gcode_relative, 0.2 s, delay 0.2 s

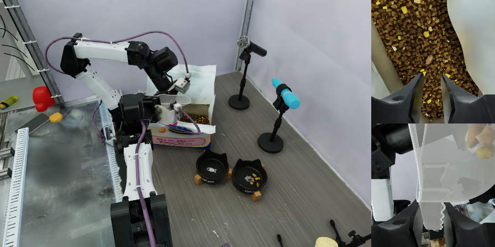R 86 113 312, 47 86 -19, 4 -23 -97, 26. L 205 179 179, 38 -44 -81, -74 -68 2, 21. Camera 8 -529 843, 24 65 -72, 94 -34 0

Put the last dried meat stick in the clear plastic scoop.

T1 G91 G1 X0.0 Y0.0 Z0.0 A0.0 B0.0 C0.0 S0.0
T2 G91 G1 X-0.2 Y0.1 Z-6.3 A0.0 B0.0 C0.0 S21.7
